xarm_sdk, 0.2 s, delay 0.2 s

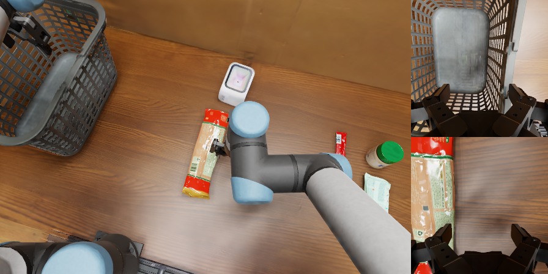R 364 -4 66, 0 0 -100, 0 -100 0, 85. L 409 500 346, -1 0 -100, 0 -100 0, 85. Camera 141 24 820, 33 9 -94, 26 -97 0
right.set_servo_cartesian([364.3, -4.4, 66.1, -179.9, 0.1, 0.3])
right.set_gripper_position(848)
left.set_servo_cartesian([408.6, 500.0, 346.1, 179.8, 0.5, 0.1])
left.set_gripper_position(849)

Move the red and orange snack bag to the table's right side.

right.set_servo_cartesian([369.8, 71.4, 64.9, -179.9, 0.0, 0.1])
right.set_gripper_position(850)
left.set_servo_cartesian([408.5, 499.9, 346.0, 179.8, 0.5, 0.1])
left.set_gripper_position(850)
